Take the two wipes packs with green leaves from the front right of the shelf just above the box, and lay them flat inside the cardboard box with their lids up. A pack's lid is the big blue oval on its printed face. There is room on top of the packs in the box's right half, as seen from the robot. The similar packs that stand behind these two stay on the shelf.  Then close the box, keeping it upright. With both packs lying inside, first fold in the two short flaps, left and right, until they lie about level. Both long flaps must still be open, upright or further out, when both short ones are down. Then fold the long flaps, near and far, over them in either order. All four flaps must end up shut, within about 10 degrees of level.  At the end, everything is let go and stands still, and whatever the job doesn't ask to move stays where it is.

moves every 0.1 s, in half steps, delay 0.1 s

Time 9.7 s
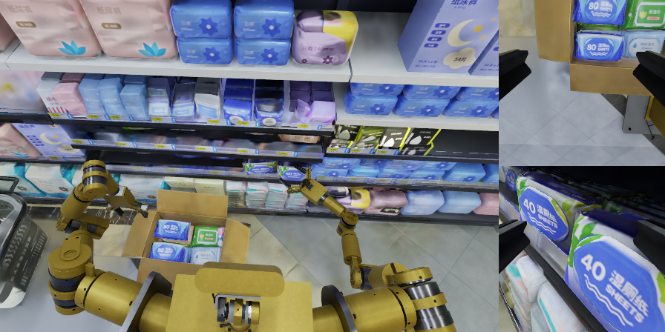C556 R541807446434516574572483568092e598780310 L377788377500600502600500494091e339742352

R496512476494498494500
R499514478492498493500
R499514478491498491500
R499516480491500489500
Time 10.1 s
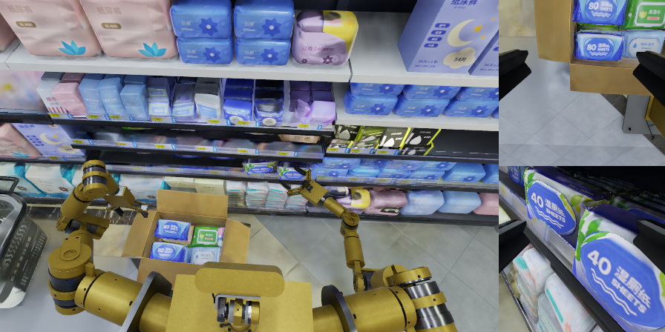C556 R541808443435523572570481569092e601781307 L377788377500600502600500494091e339742352

R501518480491500489500
R501518480489498491500
R501520480490500493500
R501522482492500495500
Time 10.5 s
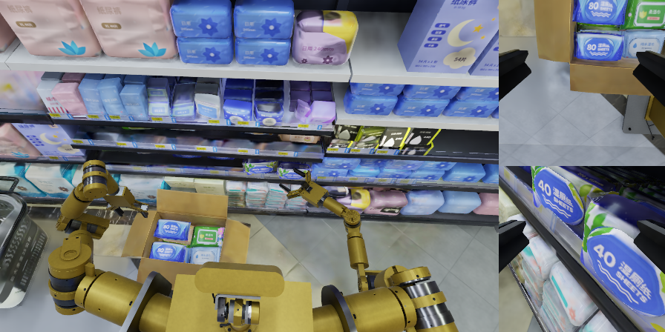C556 R541810440436530571568479570093e604782305 L377788377500600502600500494091e339742352

R499526482
R499526482
R498486464494502502480
R497446446492502504480
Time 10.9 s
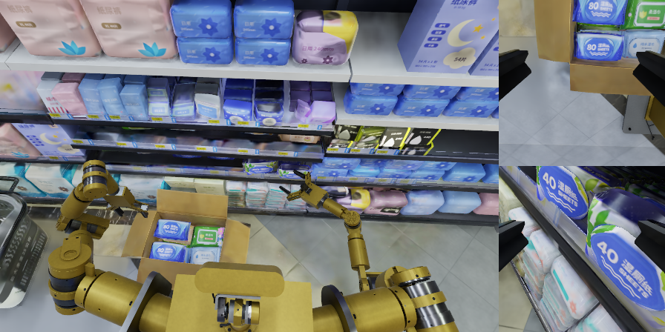C556 R540811435437534570568482571090e605783302 L377788377500600502600500494091e339742352

R500464464500498498485
R503490492
hold
hold
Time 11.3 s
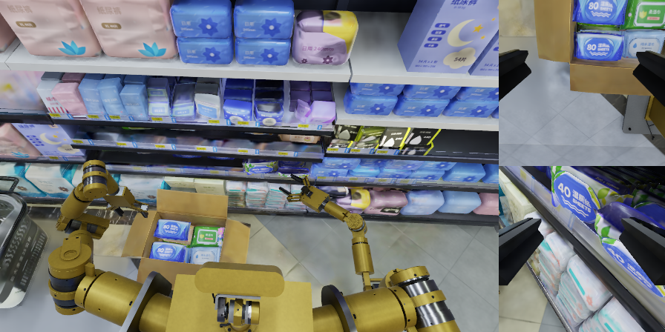C556 R540806430436534569567481572073e608784298 L377788377500600502600500494091e339742352

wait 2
R510504505507498490500e510500501
R537514518524492460500e543494509
R572522532542484429500e584484523
R597518540552478411500e608474529
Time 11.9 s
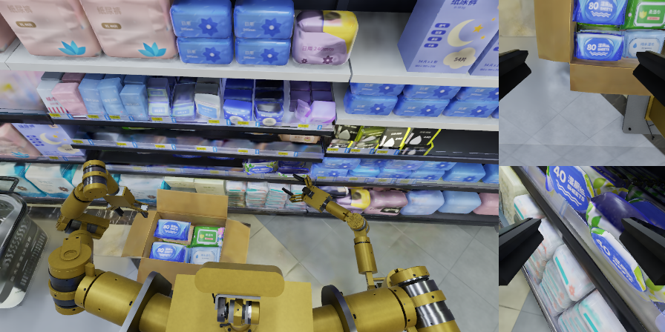C556 R546810433441539571558459571073e614783299 L377788377500600502600500494091e339742352

R605510541552474409500e612464531
R592502534545476421500e598462528
R564498522529486448500e565472518
R527500508511494479500e527486508
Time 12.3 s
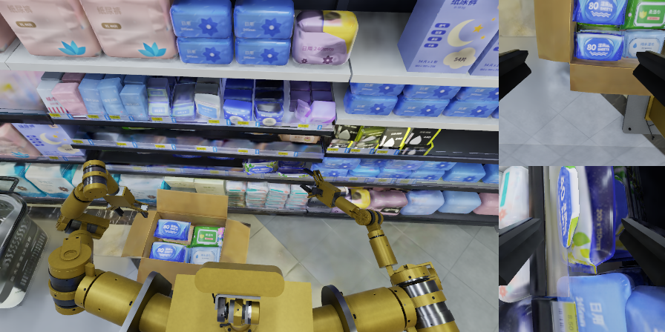C556 R564811440454544577509416554073e632777304 L377788377500600502600500494091e339742352

R504498502
hold
hold
hold
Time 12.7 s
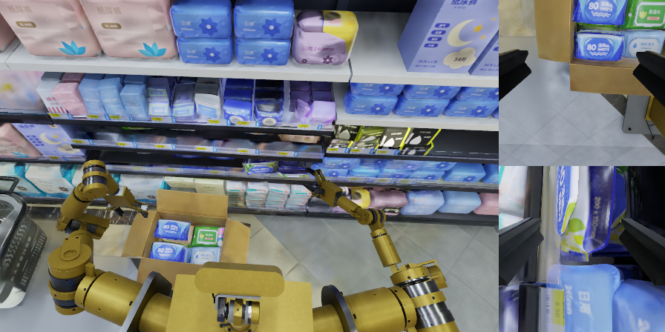C556 R566811441455545577503414551073e635775305 L377788377500600502600500494091e339742352

R497492514
R492484527498500500500
R488490527
R487500523
R489516511494500500500
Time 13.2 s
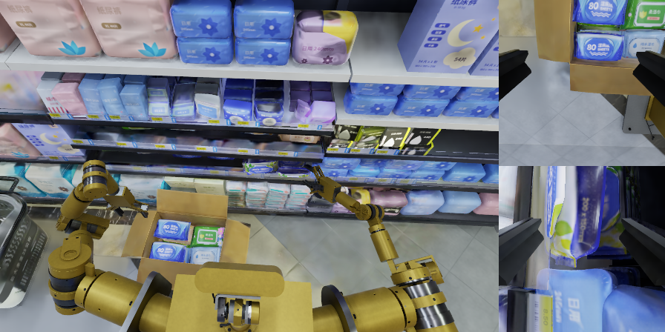C556 R565810445455545577503415552073e633775309 L377788377500600502600500494091e339742352

R488522505488500501500
R492516504490500501500
R493508508492500501493
R491506513490500501493
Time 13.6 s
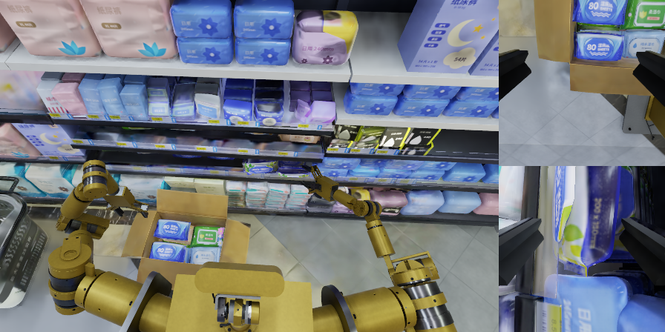C556 R563814446455550574503418558072e631774313 L377788377500600502600500494091e339742352

R493502510492500501494
R495500508
R496502504498500500460
R498500500498500500460
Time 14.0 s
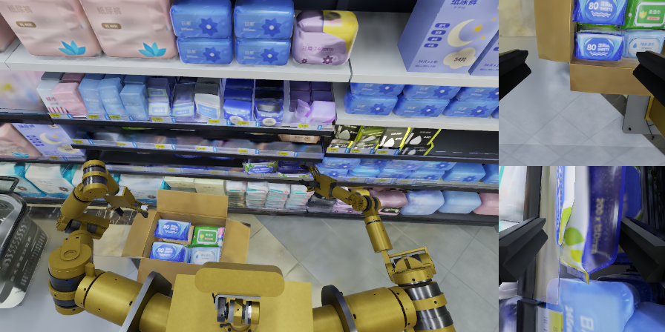C556 R562815448455554571503421562060e629773317 L377788377500600502600500494091e339742352

R500498500500500500460
R500500500500500500460
R500500500500500500461
R500498500500500502461
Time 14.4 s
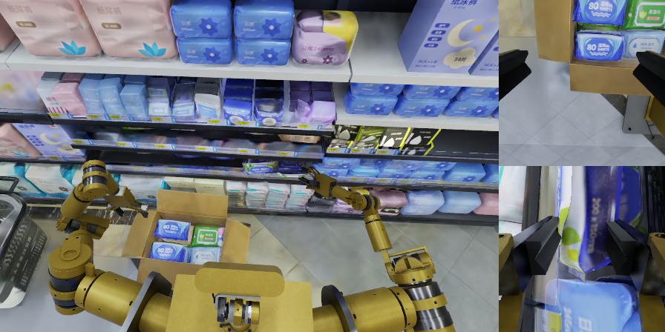C556 R562815448455554571503421562039e629773317 L377788377500600502600500494091e339742352

R500500500500500500461
R499482482
R498460466
R497452456
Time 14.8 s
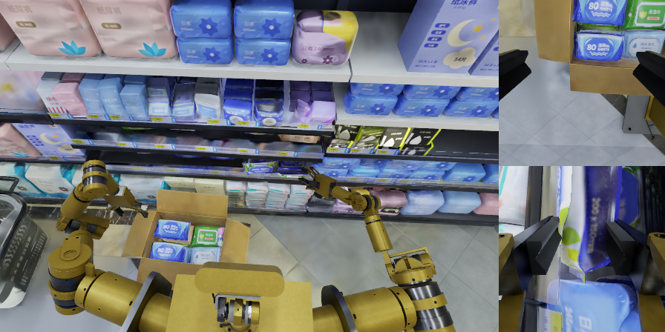C556 R561813445455554571503422562039e630773316 L377788377500600502600500494091e339742352

R499452456
R499444448492500501490
R496438440482500501490
R494426442480498499464
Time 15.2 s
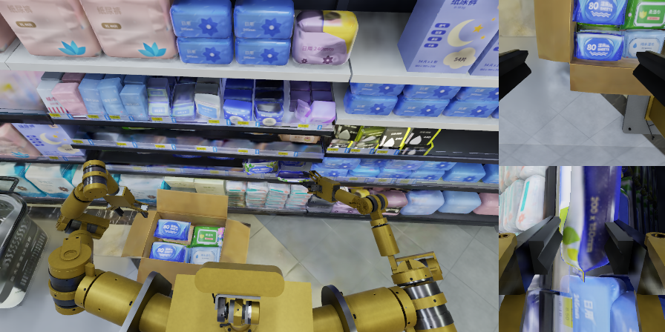C556 R561804433455559567504426568037e634772315 L377788377500600502600500494091e339742352

R491418446480498501464
R468416472486500501464
R444418496492500501490
R428412505494498502490
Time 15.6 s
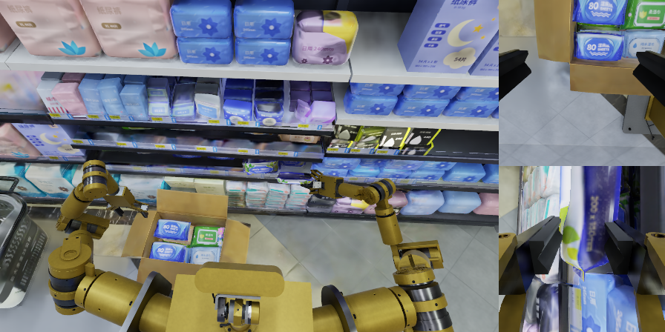C556 R556788424456569558505438578037e631764328 L377788377500600502600500494091e339742352

R424412503492498502490
R454444505
R478470505
R496496500
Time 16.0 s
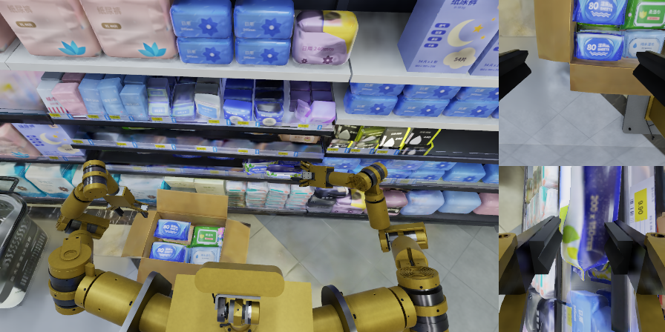C556 R546777424454570554505441581036e622759339 L377788377500600502600500494091e339742352

R500500500
hold
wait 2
L508500501500502500500e502500502
L531502508500508496500e513496511
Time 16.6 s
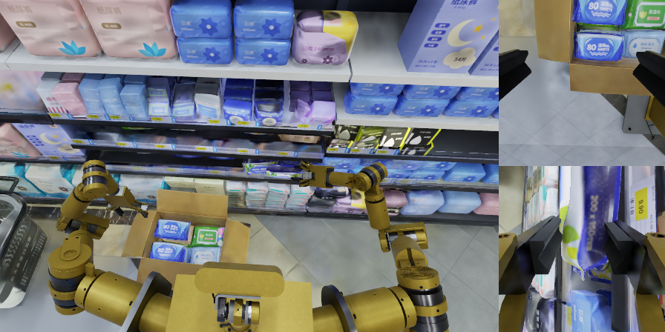C556 R546777424454570555505441580036e622759339 L377788377500600502600500494091e340741353

L565504514499518492500e525494520
L597504518497526490500e540490532
L626502520499532488500e557482543
L650500521501538488500e567476548
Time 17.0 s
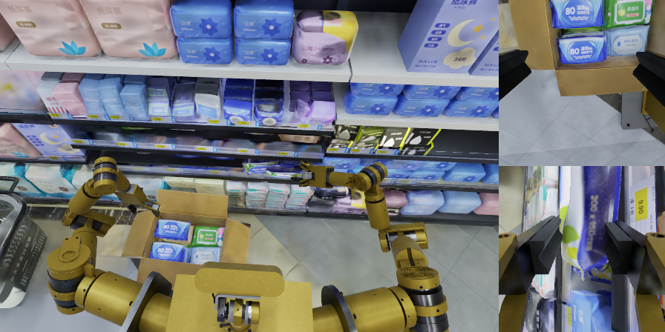C556 R546777424454570555505441580036e622759339 L393789381507600501598494480091e345740357

L667498518501542488500e579466551
L679494515503546488500e589458552
L687492510507550490500e597448550
L689492508511550491500e605438545
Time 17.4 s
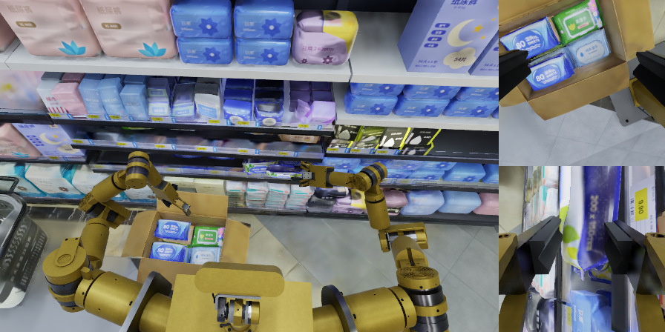C556 R546777424454570555505441580036e622759339 L433789384517598498582485445091e364731368

L685492508518550493500e609430537
L677494511522548495500e612422529
L669494517526548498500e615414519
L658492528530546500500e617408507
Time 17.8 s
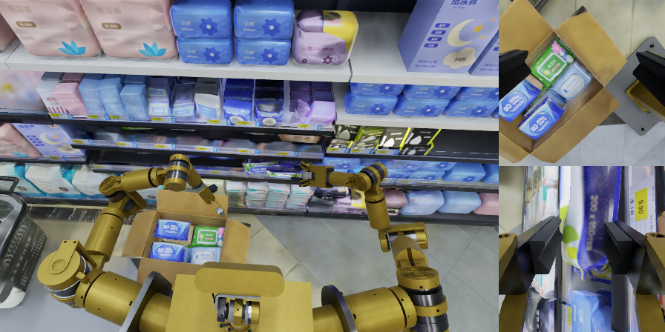C556 R546777424454570555505441580036e622759339 L467789386522597504560489421091e383718374

L647488539534544502500e614408495
L631484550538540504500e607410483
L620476563542538503500e600414472
L609466571544536505500e590420464
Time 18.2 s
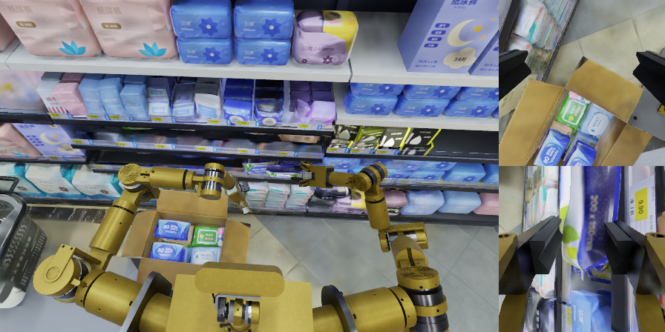C556 R546777424454570555505441580036e622759339 L500786397526594523528515405091e407699372

L599456576544534505500e584428459
L589448573544532505500e571436457
L577442569540526505500e561446458
L564442560536522506500e552456461
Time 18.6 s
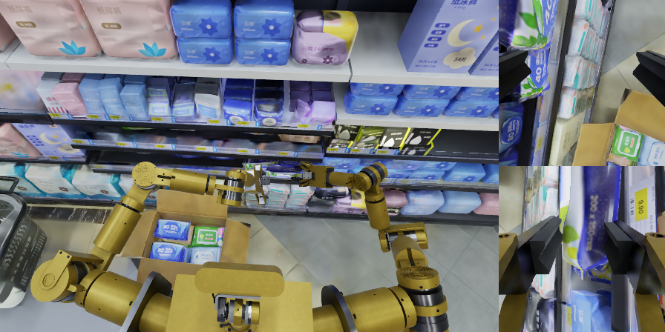C556 R546777424454570555505441580036e622759339 L519777413531584544506545411091e422686364

L553448549530520504500e538466468
L536458536522514503500e527476476
L519472523512506501500e515486485
L508488507506504502500e508494494
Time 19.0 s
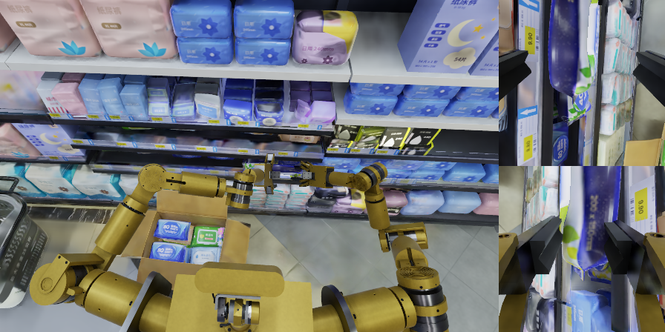C556 R546777424454570555505441580036e622759339 L527768420534577554496558419091e429681359

hold
hold
hold
hold
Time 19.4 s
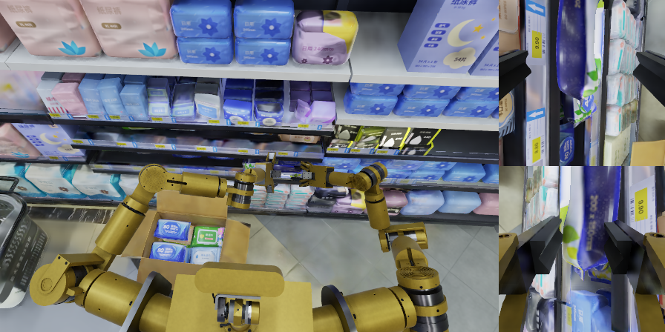C556 R546777424454570555505441580036e622759339 L527768421534577554495559420091e430680359

L504510506500498500495
L509518511498498498495
L511524511498500500491
L509524513500500500494
L511524513500500500492
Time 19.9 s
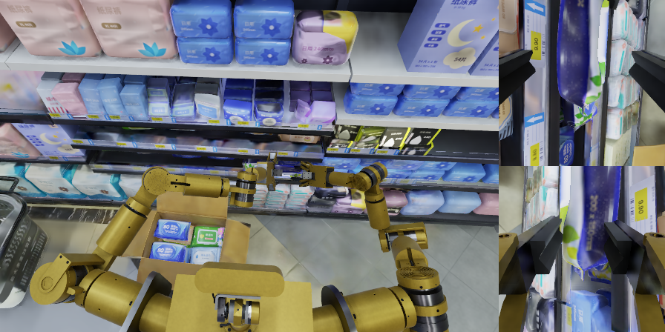C556 R546777424454570555505441580036e622759339 L529770423534577555496559419084e431683358

L509524513500500500495
L509526511500500500492
Re512492503 L509526511500500500494
Re514492503 L509522511500500500493e512536497
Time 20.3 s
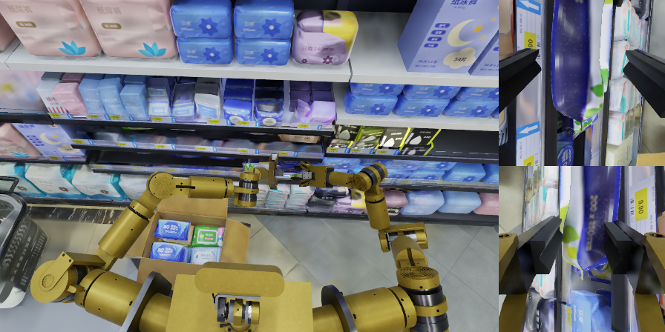C556 R546777424454570555505441580035e622759339 L531775427534576555496559420075e434688357

L509518509e510534497
L506518504
L504512502
L502506500500500500460
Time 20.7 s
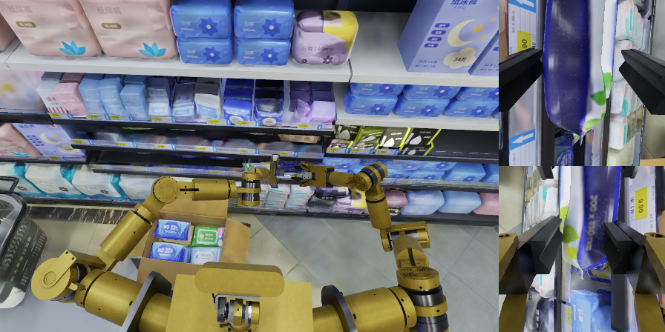C556 R546778424454570555505441580035e624758339 L532778429534576555496560420071e436693357

L500504500500500500460
L500502500500500500460
L500500500500500500460
L500500500500500502464
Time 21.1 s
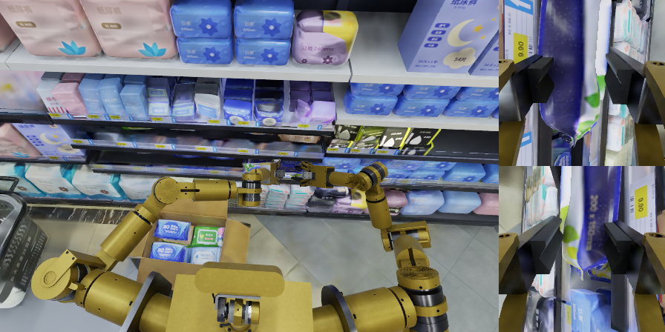C556 R547778425455570555505441580035e624758339 L532779428534576555497559419036e436694356

L500500500500500502464
L500500500500500500464
R498498498500500500538
R498496498500500500538
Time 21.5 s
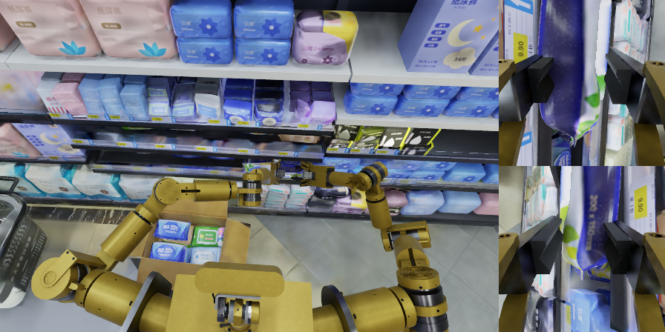C556 R547777425455570555505441580038e624758339 L532779428534577555496559419036e437694356

R501488492500498500540
R505482486500500500522
R505482488502500500507
R503480490e519484509
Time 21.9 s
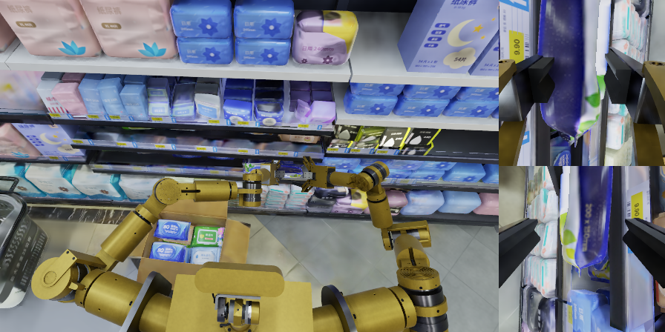C556 R546774422454570555505440580079e625756340 L532780428533577555496559419036e437694356

R507480488e521478511
R511476487
R509476487
R507476490
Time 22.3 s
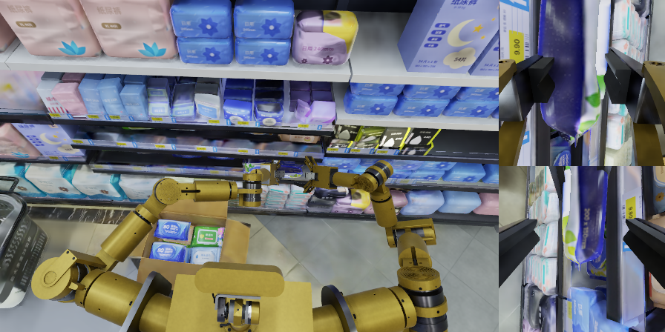C556 R547769419454570555505441580079e628753341 L532780428533577555496559419035e437694356

R511478491
R516478493
R518478495e523476511 Le496510504
R518478497e525474510 Le496512504
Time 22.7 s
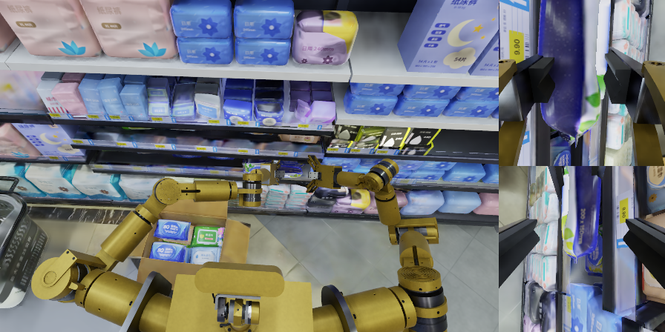C556 R550765417453569555506441580079e630751343 L532779428533577555496559420035e437695356

R520480497 L502502498
R516482497
R510486499
R528464496 L486480493
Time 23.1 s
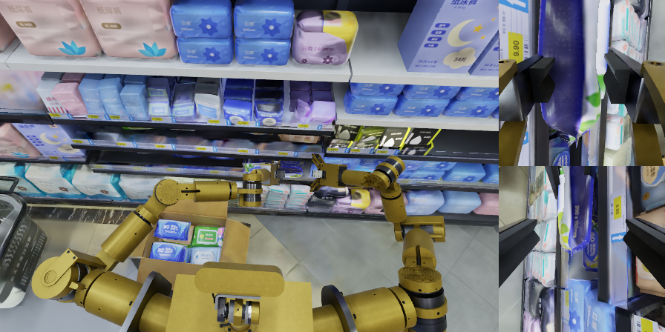C556 R552761416454569555505440580079e634746344 L532780428533577555496559419035e435694357

R546440493 L469460486
R534456502e529460512 L478466495
R512484503e516480503 L492484504
R504502500
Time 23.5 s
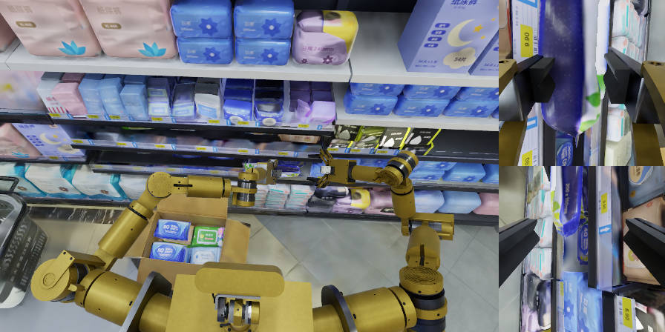C556 R558753416453569555506440580079e638742346 L528775426533577555495559419035e431690360

hold
hold
L498510494496500498490e494506504
L490550475482500495490e481520515
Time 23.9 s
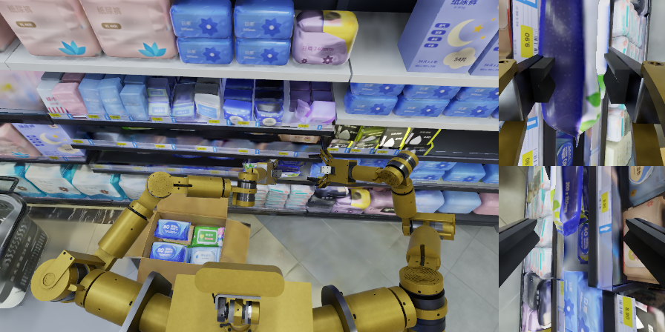C556 R558753416454569555506440580079e638741346 L528776425534577554495558419035e430692361

L479598447465498492490e466542528
L467634418449496489490e446564539
L461654386437494482490e427584543
L455656365426488477490e404602542
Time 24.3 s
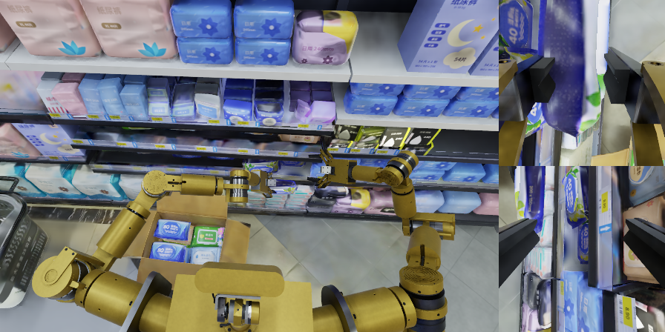C556 R558753416454569555506440580079e638741346 L524800409541587526501528404035e419703366

L447642353422484471490e388620533
L445616353420476467490e369630518
L435590366420466465490e354634497
L429564394424456465490e342628476
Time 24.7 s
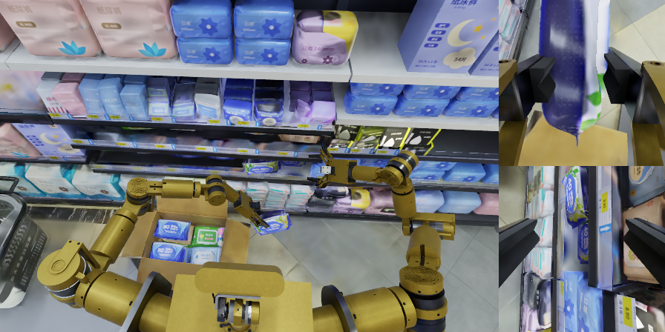C556 R558753416454569555506440580079e638741346 L516821381559580489514477404035e399723370

L411550427432448468490e333616452
L393542463438442472490e329598433
L371542490446440477490e330576417
L351546515455436487490e338550406
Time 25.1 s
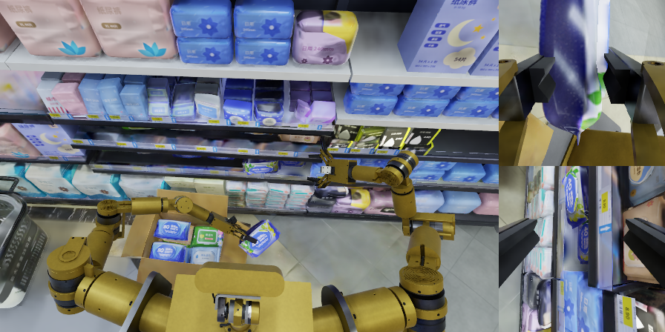C556 R558753416454569555506440580079e638741346 L496830368584553485535428440035e363745358

L335552522462438496490e350524403
L329552523468444502490e366502406
L333548521476450506490e386486415
L345544514481458509490e405474426
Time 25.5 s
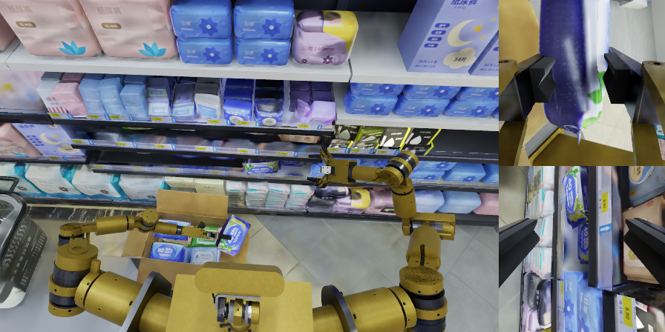C556 R558753416454569555506440580079e638741346 L464838373586550510551417477034e336749341

L366536506485466509490e426470441
L400524502491476509490e449474457
L438516500494486506490e470482476
L476506500e487492491
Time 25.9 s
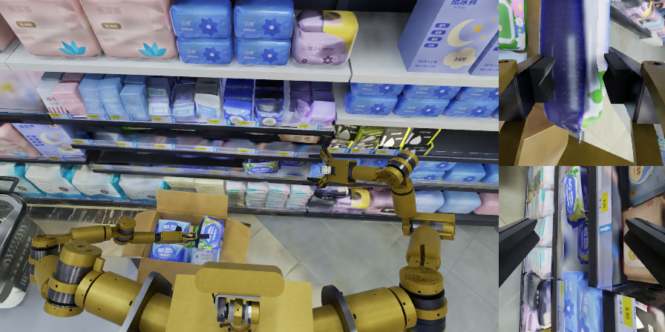C556 R558753416454569555506440580079e638741346 L443844374580556521559419493034e324744332

L494502498
hold
hold
hold
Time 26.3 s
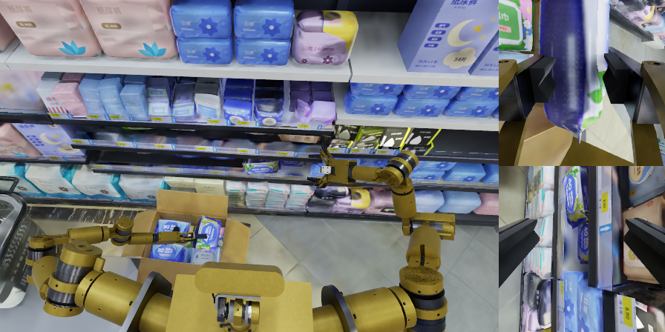C556 R558753416454569555506440580079e638741346 L442844375579557522559420494035e323745331

hold
L500506502e504504500
L501524508502502500490e514518499
L503548512e526536494
L505566510e535550490
L506576502e541558483
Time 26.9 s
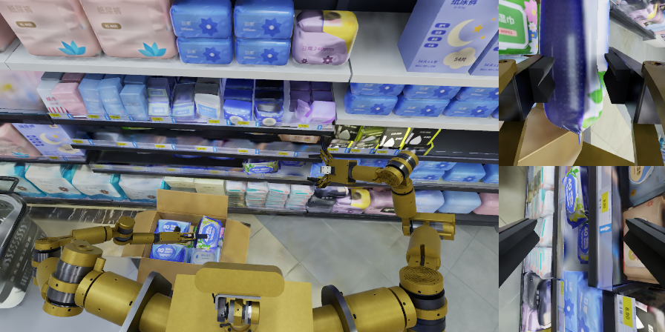C556 R558753416454569555506440580079e638741346 L441853377579557522559420492035e327750330

L504578496e543558479
L505570486e541552477
L505556482e535542478
L505536486496498498490e523526485
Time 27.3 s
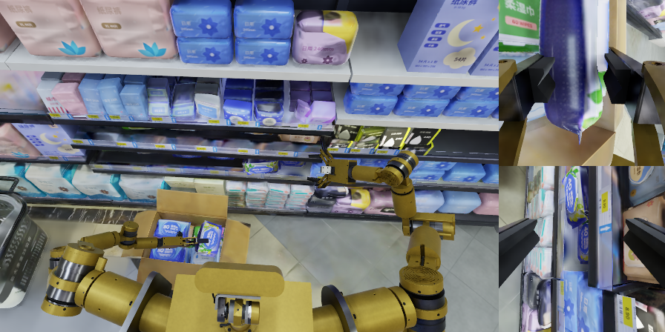C556 R558753416454569555506440580079e638741346 L441867375579557522559420492035e334759326

L503516492e510512493
L502504498
hold
hold
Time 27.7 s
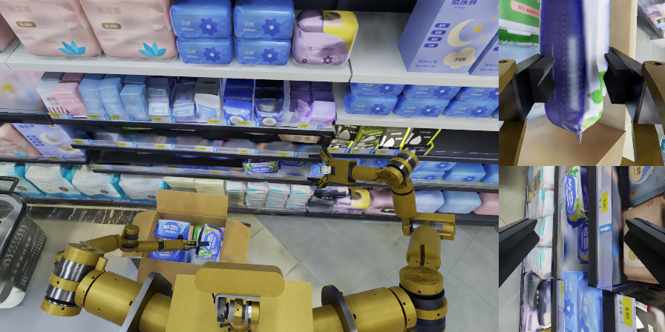C556 R558753416454569555506440580079e638741346 L441869374580557521559420494035e337762325

hold
R500500500500500500460 L508508499
R500498500500500500460 L518516497502500502490
R500500500500500500460 L516512497
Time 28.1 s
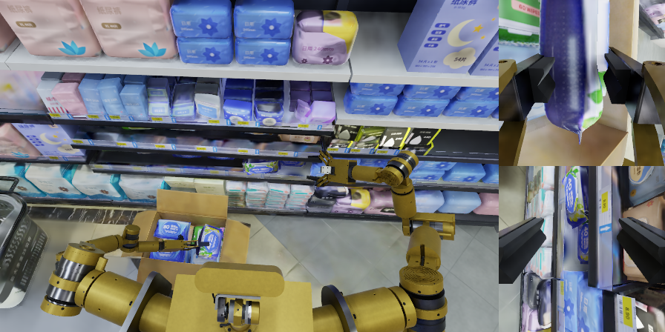C556 R558753416454569555506440580059e638741346 L442870374579557522559420494035e337763325

R500500500500500500460 L514508497
R500500500500500500468 L512512497e517520481
R500500500500500500482 L518508499500500506521e506506496
Re512488501 L522500499501500512521
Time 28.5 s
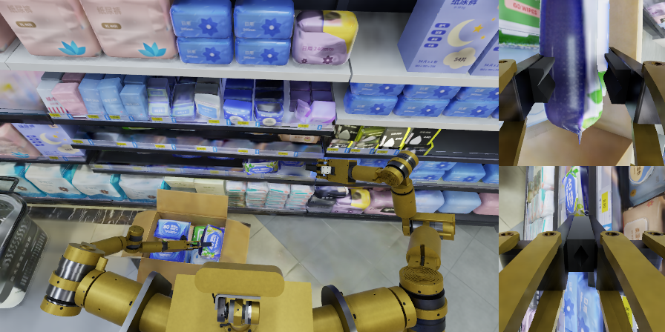C556 R558753416454569555506440580000e638741346 L445873375578558522561421493036e340764325

Re514486501 L512502499503502520529
R504500502 L504506502504502524515
L492508506504502526516
L481508513506504526510
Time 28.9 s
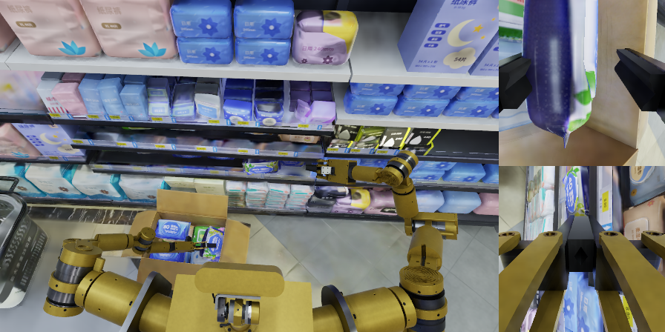C556 R558754415454569555505440580000e640740346 L448875373568570523573432493067e342757338

L477506515505504522513
L477504515505502518508
L477498511503500510506
Re512486499 L479492509e501478520
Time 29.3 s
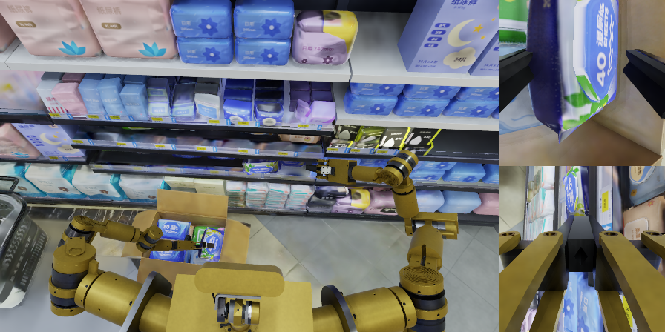C556 R558754416454569555505440580000e640740346 L442876374558578523581442491078e346748351

Re514486499 L480484507e497474518
L488476505
L490472507
L488472505
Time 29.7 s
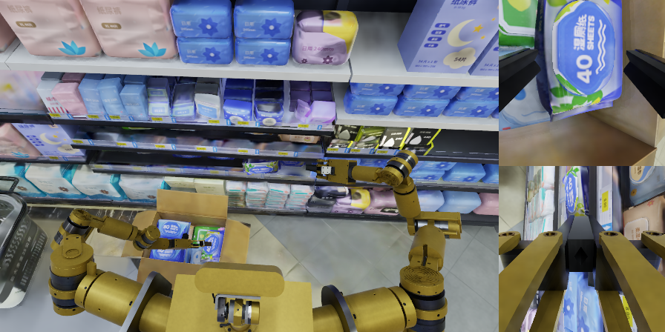C556 R558754416454569555505440580000e642739345 L440872375559578524581442491078e346743354

L488472505
L490480505e501474518
Re512488499 L494480504502500500513e505474522
Re512486499 L498474502502502500513
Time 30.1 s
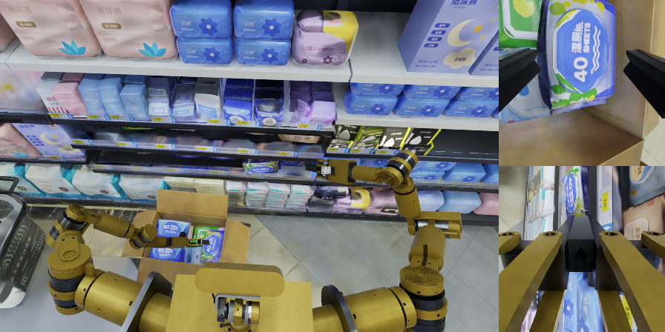C556 R558754415453569555505440580000e642738345 L438867375558578524581442491081e344738357

L496470504500500500510
L494470506
L496470506
L496470504e503468518
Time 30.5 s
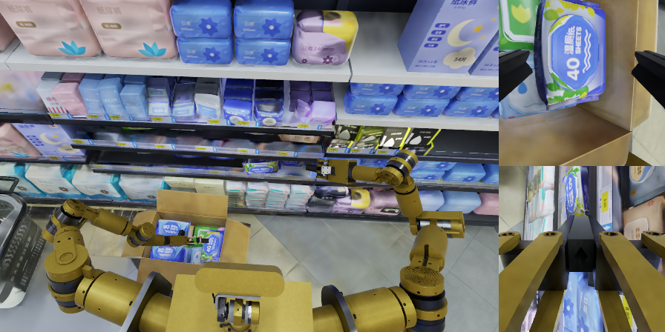C556 R558754416454569555505440580000e644737345 L438861375559577524581442491089e344733360

L494470504e505466520
Re510486499 L496470506
Re512486499 L498480506
L498482504
